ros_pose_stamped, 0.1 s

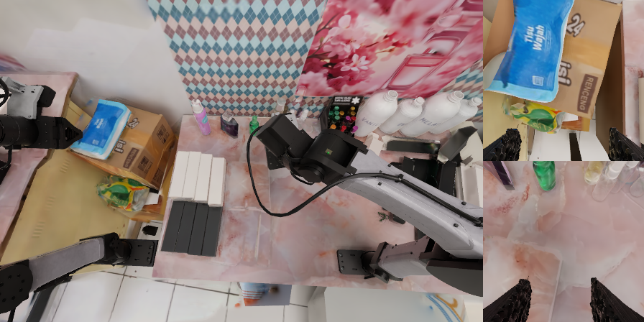R 295 -90 200, 53 10 -84, 21 -98 2, 43. L 274 441 301, 46 0 -89, -1 -100 0, 59. Camera 50 -2 712, 37 3 -93, 4 -100 -2
right_pose: {position: {x: 0.2955, y: -0.0897, z: 0.1996}, orientation: {x: -0.954, y: -0.105, z: -0.281, w: 0.020}}
right_gripper: {position: 0.0433}
left_pose: {position: {x: 0.2737, y: 0.4415, z: 0.3005}, orientation: {x: -0.972, y: 0.007, z: -0.235, w: 0.000}}
left_gripper: {position: 0.0591}

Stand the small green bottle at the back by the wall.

right_pose: {position: {x: 0.2801, y: -0.1025, z: 0.2238}, orientation: {x: -0.949, y: -0.090, z: -0.302, w: 0.023}}
right_gripper: {position: 0.0447}
left_pose: {position: {x: 0.2736, y: 0.4412, z: 0.3006}, orientation: {x: -0.972, y: 0.007, z: -0.235, w: 0.000}}
left_gripper: {position: 0.0604}
